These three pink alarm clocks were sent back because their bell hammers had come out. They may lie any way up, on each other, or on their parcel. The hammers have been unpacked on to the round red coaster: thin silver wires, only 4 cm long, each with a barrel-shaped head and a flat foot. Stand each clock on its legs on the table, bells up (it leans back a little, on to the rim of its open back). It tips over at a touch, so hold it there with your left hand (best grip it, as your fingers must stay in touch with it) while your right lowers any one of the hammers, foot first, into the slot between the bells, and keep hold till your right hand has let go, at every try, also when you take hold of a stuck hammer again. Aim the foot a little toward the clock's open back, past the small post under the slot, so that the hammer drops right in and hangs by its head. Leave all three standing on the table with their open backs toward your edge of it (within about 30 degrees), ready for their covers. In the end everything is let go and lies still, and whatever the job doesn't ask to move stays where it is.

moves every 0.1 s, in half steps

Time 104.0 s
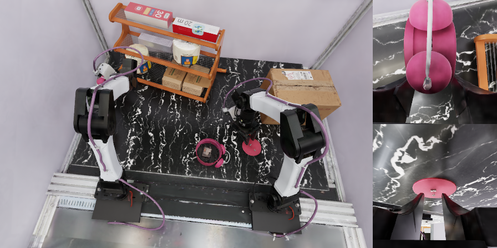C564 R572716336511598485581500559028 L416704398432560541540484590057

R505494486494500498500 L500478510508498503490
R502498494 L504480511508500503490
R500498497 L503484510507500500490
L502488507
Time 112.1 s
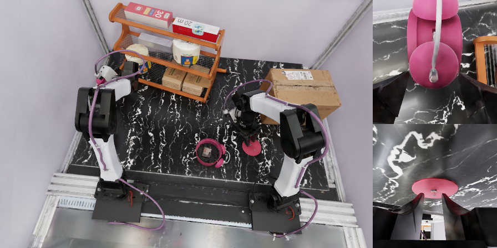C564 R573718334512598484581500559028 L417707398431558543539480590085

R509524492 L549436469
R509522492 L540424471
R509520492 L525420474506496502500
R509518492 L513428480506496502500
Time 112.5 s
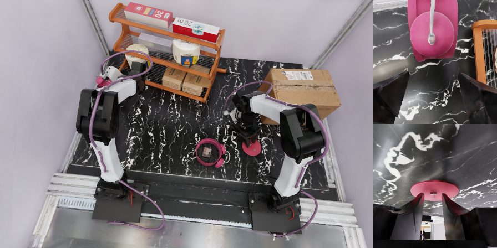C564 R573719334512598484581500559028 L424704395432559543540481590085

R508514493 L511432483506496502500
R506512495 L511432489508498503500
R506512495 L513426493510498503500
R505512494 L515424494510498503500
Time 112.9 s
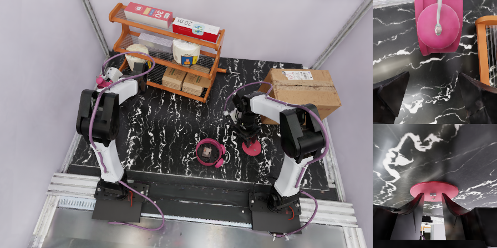C564 R573720334512598484581500559028 L426703392432560541539483590085

R505510494 L514422495510498503500
R504510495 L512422497510498503500
R502508497 L508424499512498504500
R502506497 L504428501512498504500
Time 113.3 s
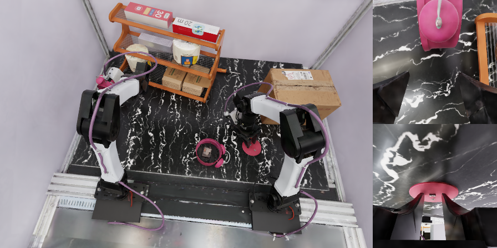C564 R574720334512598484581500559028 L428702391431560541539483591085

R501506496 L500430503512498504500
R501506496 L499432504510500503500
R501506496 L501434506512500501500
L501432506512500501500
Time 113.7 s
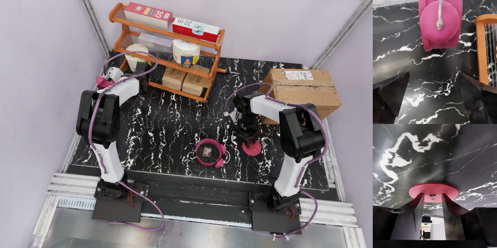C564 R574721333512598483581500559028 L428701391431560540539483591085

L501438506512500501500
L501456506508500503500
L500486500
L500510497
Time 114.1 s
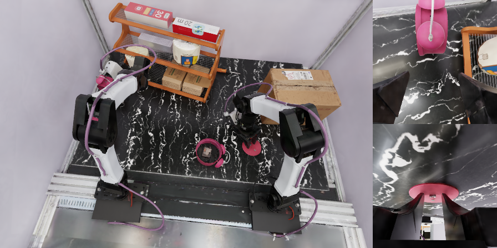C564 R574721333512598483581500559028 L428691392430556544538477589085

L499518494
L500516497
L500516497
L500516497
L500516497
L501514498
L500514500
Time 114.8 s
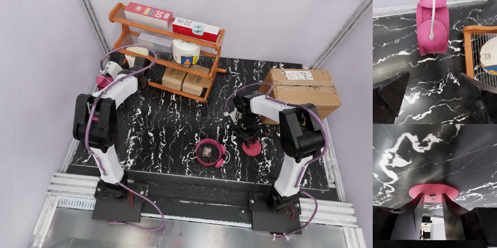C564 R574721333512598483581500559028 L428692392430557544539478590085

L500510500
L500504500
hold
hold
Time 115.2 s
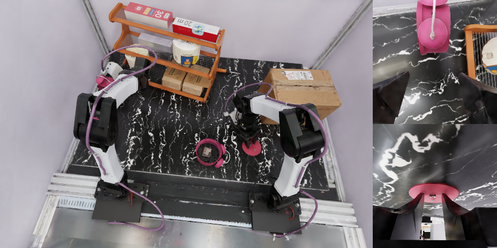C564 R574721333512598483581500559028 L428693392430557543539479590085

R501500498498500499472 L518494486497506500460
R501498498498500499472 L535488474496512502460
R498500499499502502483 L557480458492520504460
R497498498499502502492 L569466447490524503481
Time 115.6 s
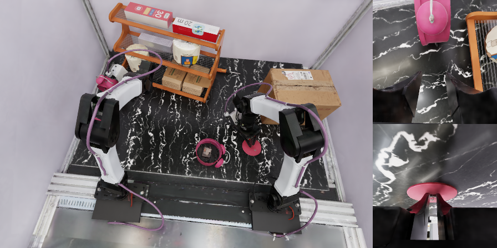C564 R575721333514598483580499560009 L434695388432558545545484588038

R497498498499502502492 L563452448493522502486
R497498498499502502492 L560454445493522502495
L559466440489522504500
L564476433485524506500
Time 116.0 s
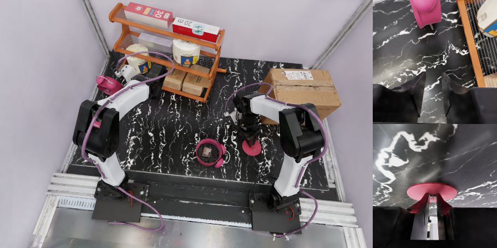C564 R575721333514598483580499560009 L446690382438559552556487582029

L545480449489518504500
L543482447489516504500
L543484445489516504500
L559484437489520504500
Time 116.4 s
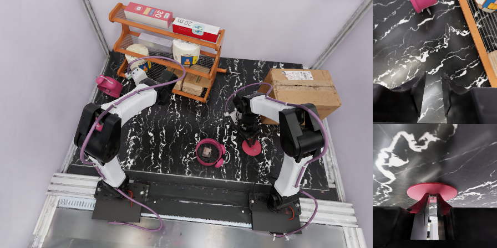C564 R575721333514598483580499560009 L453690376441560554564494576029

L548484448493516502500
R497486500 L545484449493514502500
R499474502502500501492 L543486447492514501500
R500460503 L558488438490520503500
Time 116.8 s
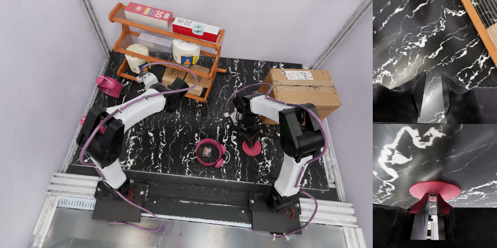C564 R574720332512597480581501559009 L465690368447562558574501567029

R503460510507500500492 L548486451493516500500
R509446522519502502492 L547486453493514500500
R513430533530504503492 L549488452491514498500
R518414539538506504492 L566488444488518499500
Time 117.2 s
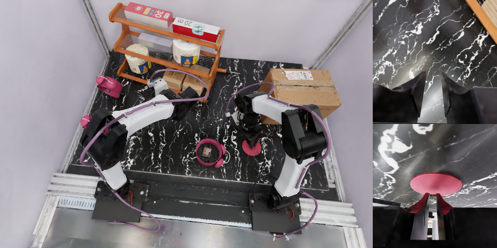C564 R575717331511598482582502557009 L473691361451562561581506558029

R514424534533504503492 L557488456492514497500
R519432527533504503492 L557492458490514497500
R522440527534506501492 L555498454486514499500
R526436528539508502492 L572500447484520501500
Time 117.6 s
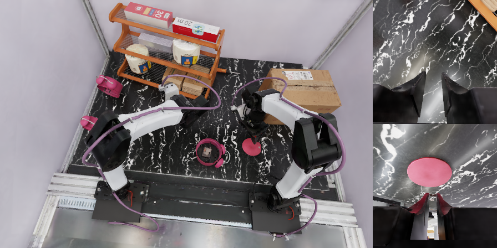C564 R577709333507599492584498554009 L483690355457564564587510549029

R522444527536506502492 L560498455487514497500
R521444531539506502492 L557500453486514499500
R523446533540506501492 L555498452484514501500
R526442535544508501492 L570500443483518502500
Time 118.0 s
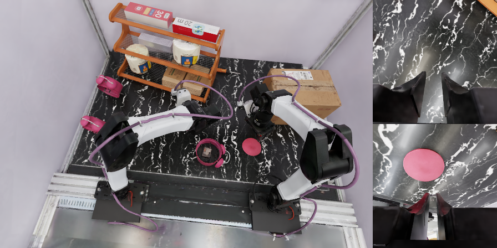C564 R579703334505600502587495550009 L492691348463566565591513539029

R522448534540506501492 L558498451486514499500
R523444538542508502492 L553500450484514501500
R523446538542508502492 L553498450484514501500
R528440539546510503492 L567498443483518502500
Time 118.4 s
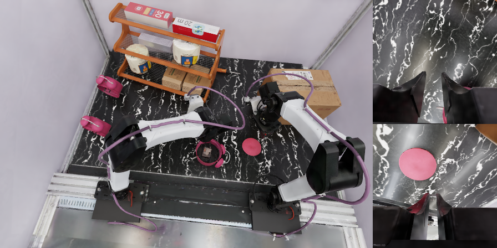C564 R582698335503599514589491545009 L502692342469569566595516528029

R519446537542506502492 L555500452484516501500
R519442540544506501492 L552500449482516504500
R519442540544506501492 L550500448481516505500
R524438541548508504492 L566498440481522505500
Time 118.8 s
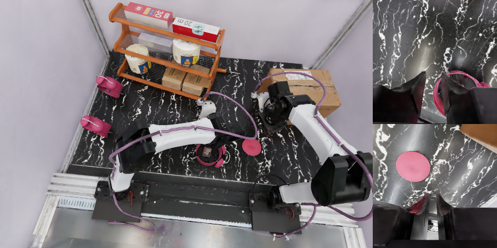C564 R585693337502597525591488539009 L513693335474572565597518518029

R521442539543506500492 L550500448484518505500
R519440540543506500492 L546502447482518507500
R519442540543506500492 L548502448481518508500
R524438541544508501492 L562502442481522508500
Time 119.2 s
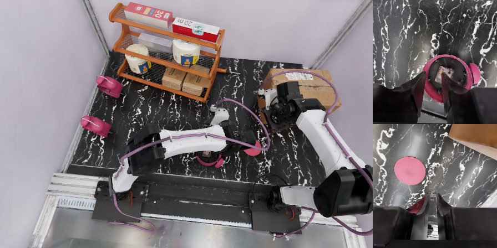C564 R587688339501593536593486534009 L522694328480574564598521507029

R521444539540506501492 L548504448482518507500
R515444539538504499492 L544508446481520508500
R512450537536504500492 L545510449481520508500
R516450535537504498492 L560512442481522508500
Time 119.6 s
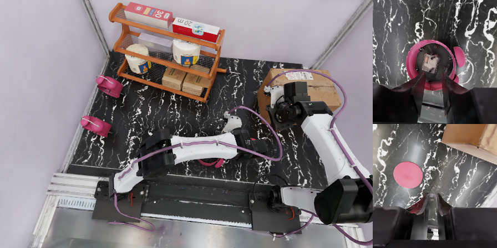C564 R589685340500590543594485531009 L532696322485577562597523495029

R514452534534504498492 L546512450484518508500
R513456533531504496492 L539516449484518508500
R508462532528502496492 L529514456484516508500
R508464529525502497492 L532510462485514506500
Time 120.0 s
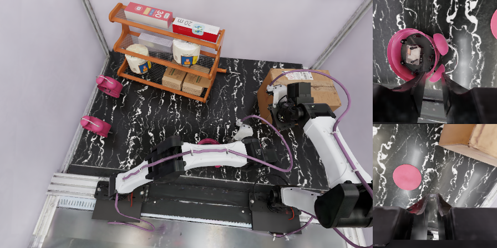C564 R590684341500588547595485529009 L539699316488579560596525486029

R508466529524502496492 L532510462485514506500
R508464529524502496492 L524508466487512507500
R508466526521502496492 L514508473488508506500
R507476520516502495492 L507508481489506504500
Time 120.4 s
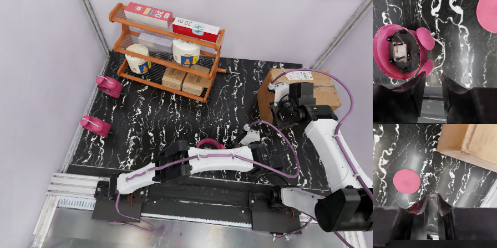C564 R589680343500585553595483528009 L545703312491581558594526478029

R506486515510500497492 L505508484489504504500
R505494509 L509508485490504503500
R505498504 L512510484490504503500
R504500501 L509510485490506503500
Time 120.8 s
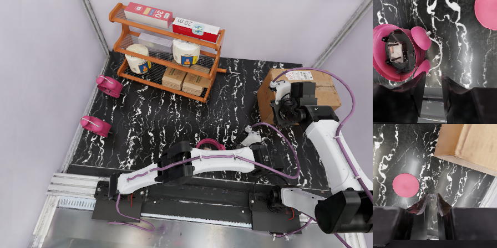C564 R590679344500583556595482527009 L546705312491582557593528476029

R504502498 L509504485492504501500
L508498486491504498500
L507496488491502498500
L507496488492502497500
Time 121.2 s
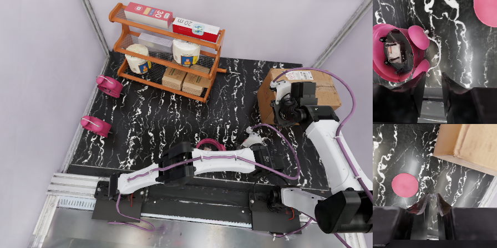C564 R590679344501583556595481527009 L546706311490582556592529474028

L506494489494500498500
L506494489494500498500
L506494489494500498500
L502496491
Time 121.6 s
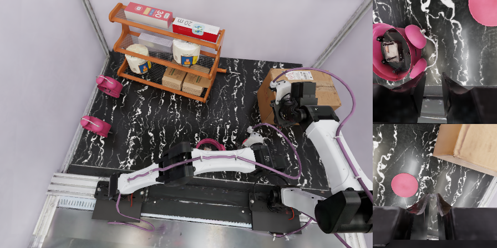C564 R590679344501583556594481527009 L547705311492583555593526473028

L496500495
L494502498
L496502499
hold
